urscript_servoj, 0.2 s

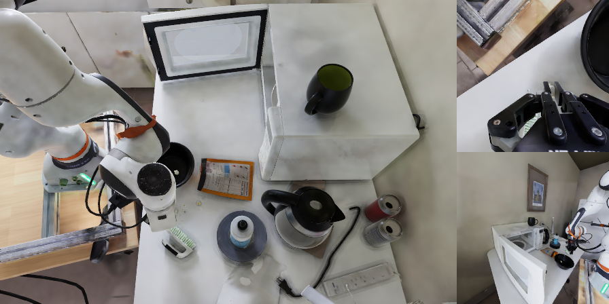R joints -29 1 -16 -164 1 153 -1, 213 -210 67, -15 15 -98, 70 71 0, 13. Camera 357 -515 960, 11 45 -89, 97 -24 0
servoj([-0.5028, 0.0089, -0.2728, -2.8573, 0.0152, 2.6733, -0.0260])
rq_move(217)

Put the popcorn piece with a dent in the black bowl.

servoj([-0.4998, 0.0029, -0.2687, -2.8601, 0.0122, 2.6715, -0.0113])
rq_move(216)
